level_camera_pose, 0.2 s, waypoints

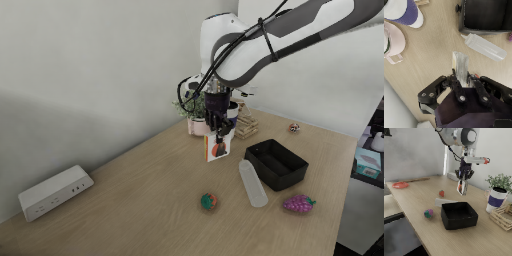R 69 354 504, 3 100 1, 46 -1 -89, 26. Camera 501, -2 53 85, 100 4 0
R517589376503600501546499411026

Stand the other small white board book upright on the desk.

R514602378500600500546500411000
